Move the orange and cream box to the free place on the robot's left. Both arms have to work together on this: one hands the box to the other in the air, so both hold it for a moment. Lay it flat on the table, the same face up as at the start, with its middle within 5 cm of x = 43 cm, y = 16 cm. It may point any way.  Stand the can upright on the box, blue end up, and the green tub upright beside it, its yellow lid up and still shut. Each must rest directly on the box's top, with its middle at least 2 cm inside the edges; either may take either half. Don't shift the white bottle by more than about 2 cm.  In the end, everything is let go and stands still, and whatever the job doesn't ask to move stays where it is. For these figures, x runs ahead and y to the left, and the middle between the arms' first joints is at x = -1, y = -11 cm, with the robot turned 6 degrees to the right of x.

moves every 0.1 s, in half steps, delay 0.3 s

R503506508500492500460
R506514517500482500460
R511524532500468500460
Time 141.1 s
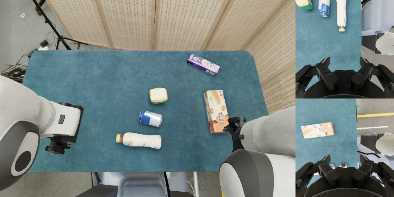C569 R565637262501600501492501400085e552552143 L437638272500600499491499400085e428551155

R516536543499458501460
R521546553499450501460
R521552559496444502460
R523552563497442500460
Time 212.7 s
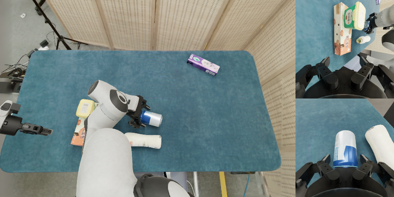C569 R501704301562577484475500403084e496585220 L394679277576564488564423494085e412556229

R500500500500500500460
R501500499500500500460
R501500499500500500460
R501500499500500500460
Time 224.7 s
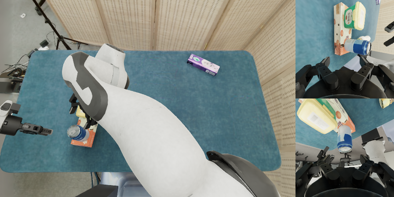C569 R429660286448564443572498431085e521570229 L394679277576564488564423494085e412556229

hold
hold
hold
hold
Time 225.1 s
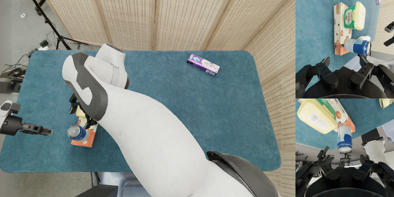C569 R429660286448564443572498431085e521570229 L394679277576564488564423494085e412556229

hold
hold
hold
hold
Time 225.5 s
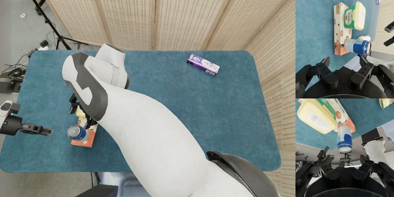C569 R429660286448564443572498431085e521570229 L394679277576564488564423494085e412556229

done
